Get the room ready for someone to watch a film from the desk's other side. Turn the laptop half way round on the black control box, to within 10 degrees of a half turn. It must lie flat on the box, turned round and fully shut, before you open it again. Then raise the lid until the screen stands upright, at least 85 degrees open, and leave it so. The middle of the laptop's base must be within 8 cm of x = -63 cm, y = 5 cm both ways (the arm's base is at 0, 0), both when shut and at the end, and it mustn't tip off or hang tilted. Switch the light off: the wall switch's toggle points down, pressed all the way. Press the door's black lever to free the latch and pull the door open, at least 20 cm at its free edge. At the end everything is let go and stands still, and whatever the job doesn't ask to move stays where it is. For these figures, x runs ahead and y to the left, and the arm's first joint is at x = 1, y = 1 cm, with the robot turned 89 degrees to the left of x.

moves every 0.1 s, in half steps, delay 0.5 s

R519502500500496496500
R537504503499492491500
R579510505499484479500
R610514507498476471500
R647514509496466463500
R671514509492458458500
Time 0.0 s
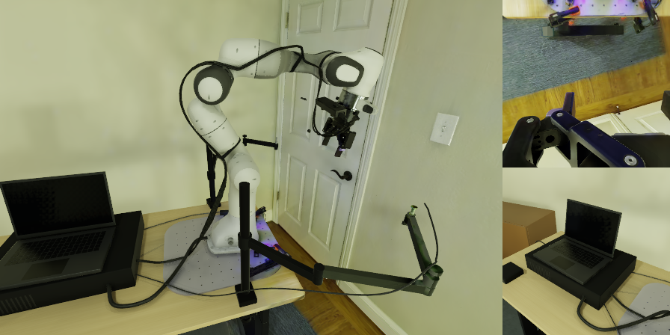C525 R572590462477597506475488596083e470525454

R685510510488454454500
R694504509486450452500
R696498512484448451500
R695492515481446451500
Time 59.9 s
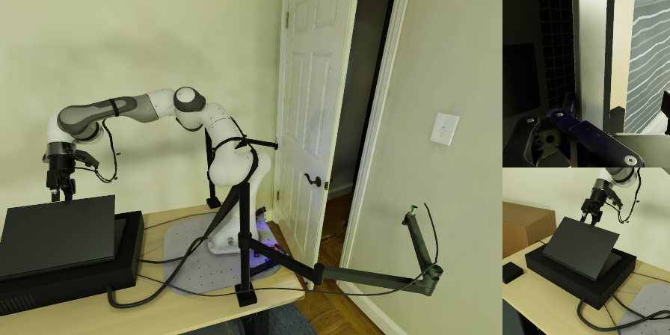C525 R335625428518577439522436426083e437557502

R526486390522506510500
R518496411519506507500
R511500427516504507500
R503502444510504505500
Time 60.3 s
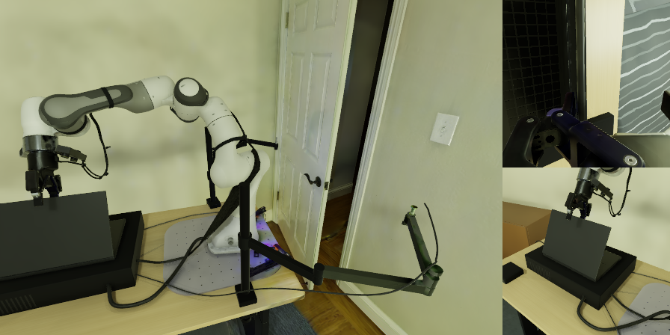C525 R342614404516587453525450417083e440546489

R497500457506504506500
R491498470502504503500
R488496481
R488496484
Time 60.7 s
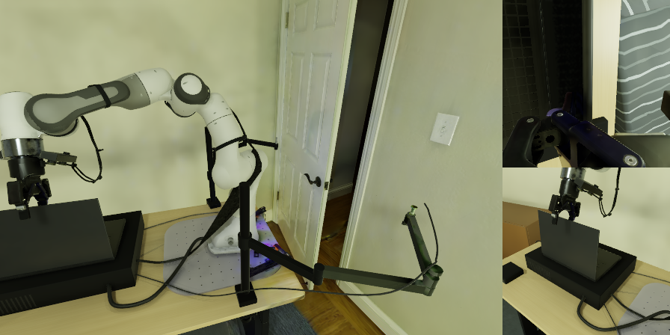C525 R348612390513592463526461412083e441541478

R486494485
R487494487
R487494487
R487494487
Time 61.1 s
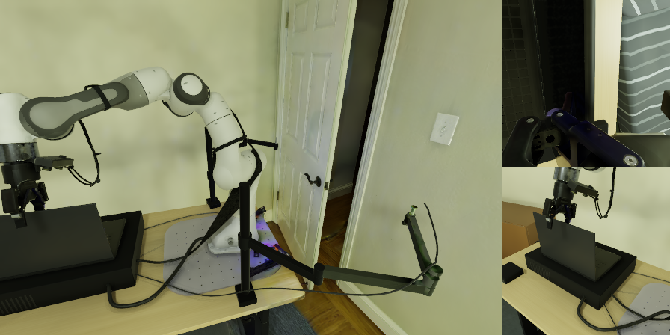C525 R349613386512593466526464410083e441540475

R487494487
R488494489
R489494490
R493496493
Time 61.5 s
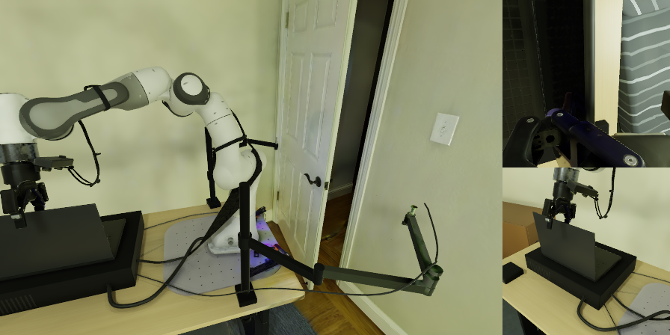C525 R349613386512594467525465410083e441540474

R495498496
hold
hold
R504502502
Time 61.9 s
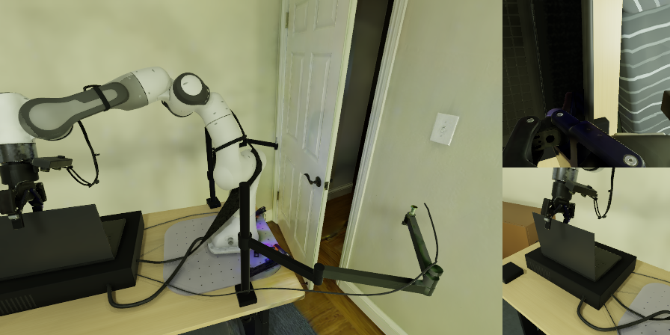C525 R348613385510594467525465410083e441540474

R506502501
R506500501
R506500501
R506500501
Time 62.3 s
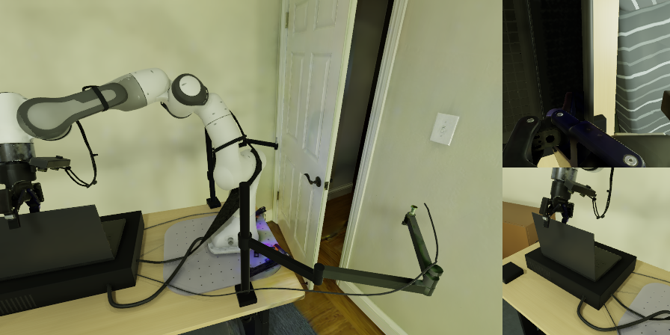C525 R347612384510593465525463410083e439541474

R506500501
R507500503
R507500503
R507502503
R507502503
R507502503
R505502504
R501490513
R498478520
R493454538
R485432552
R480420559
R480416559
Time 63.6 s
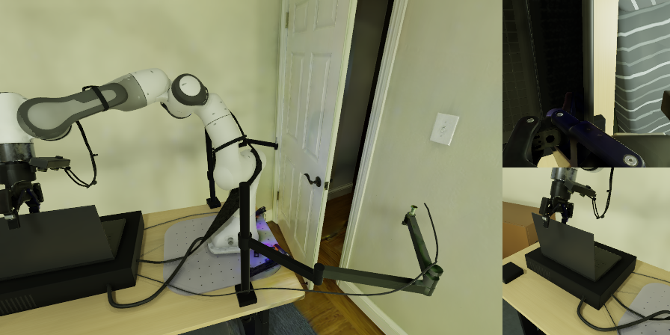C525 R347612384510593465525463410083e439541475

R485430547
R489442535
R493462523
R497474514
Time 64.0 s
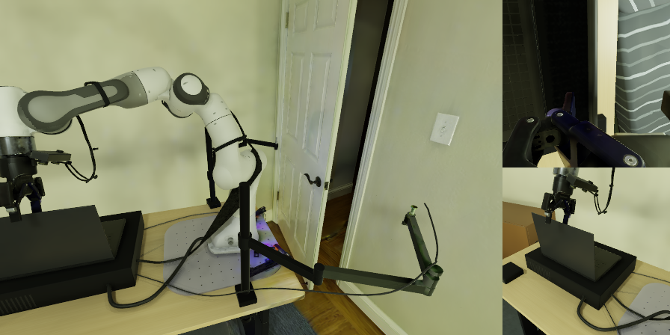C525 R347607387511593465524464410083e440541476

R499482510
R498486508
R498486508
R496488509
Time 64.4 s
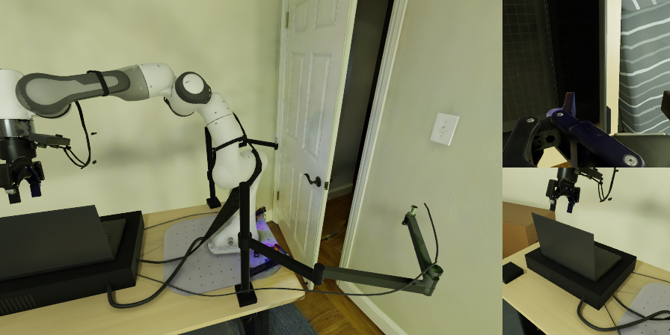C525 R344599394510594466523465409083e442540477

R496494509
R497498507
hold
hold
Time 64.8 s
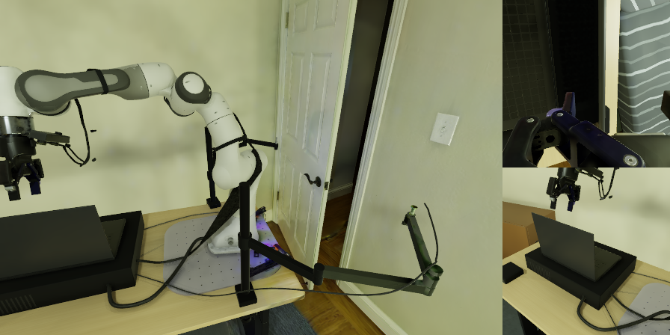C525 R345597394510593465524464410083e442540477

R501504497
R500504496
R500504496
R500502496
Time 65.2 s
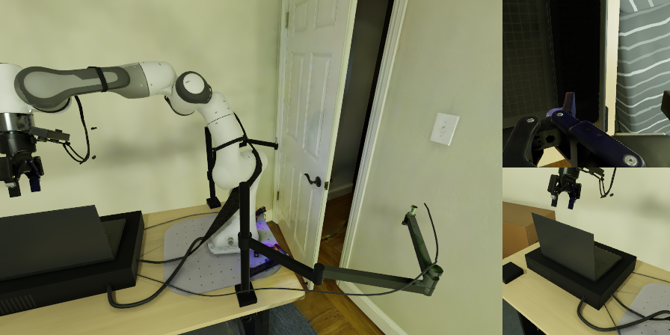C525 R344596395510593465525464410083e443539476

hold
hold
hold
hold
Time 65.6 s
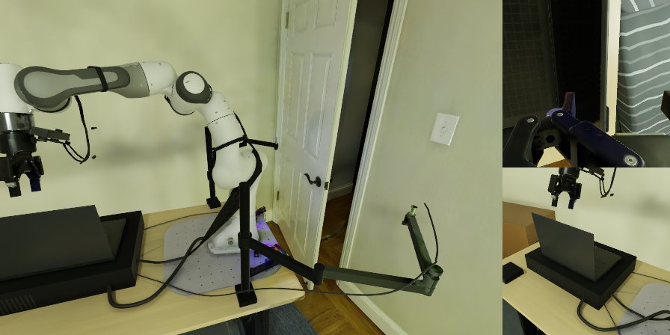C525 R344596395510593465525464410083e443539476

hold
hold
hold
hold
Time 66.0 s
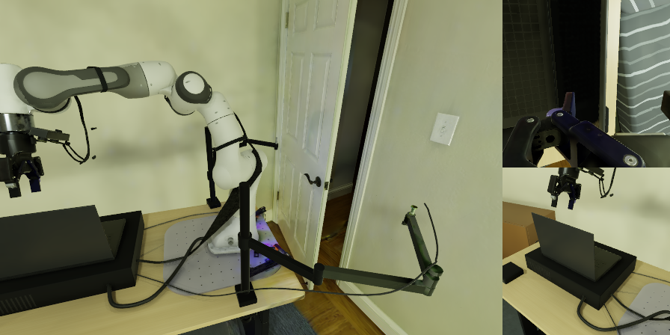C525 R344596395511593465525464410083e443539476

hold
hold
hold
hold
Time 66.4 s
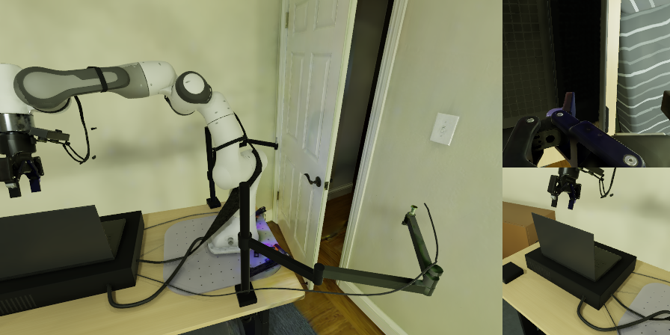C525 R344596395511593465525464410083e443539476

hold
hold
hold
hold
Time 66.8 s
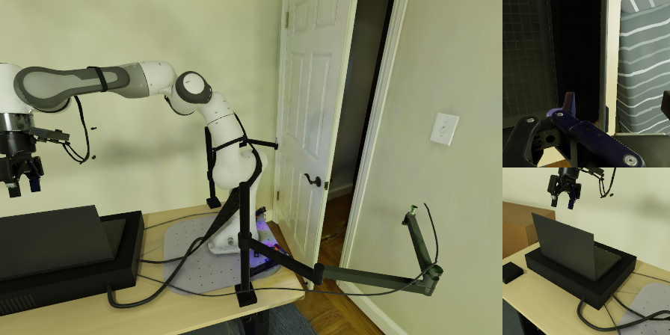C525 R344596395510593465525464410083e443539476

done
